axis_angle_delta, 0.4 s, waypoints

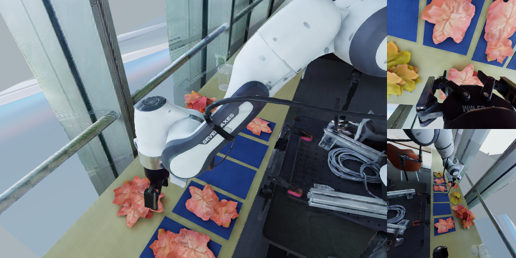R 627 357 34, -3 12 -99, -28 95 12, 90. Camera 345 637 682, 37 -64 -68, -87 -50 0

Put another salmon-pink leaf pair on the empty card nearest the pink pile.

position: 0.3 0.6 -2.8; rotation: 0.66 -0.34 -0.66 1.7
